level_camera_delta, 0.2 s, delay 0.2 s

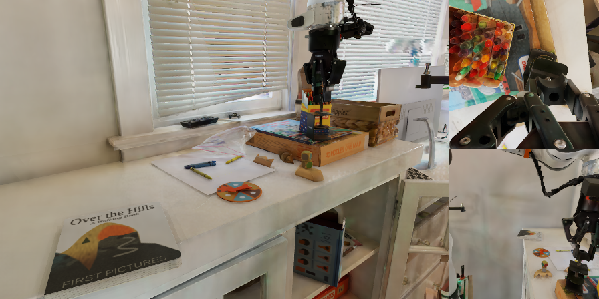R 254 83 741, 4 100 -2, 34 -3 -94, 34. Camera 259, -1 29 96, 100 3 0

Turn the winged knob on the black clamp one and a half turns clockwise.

R490508507502605497485
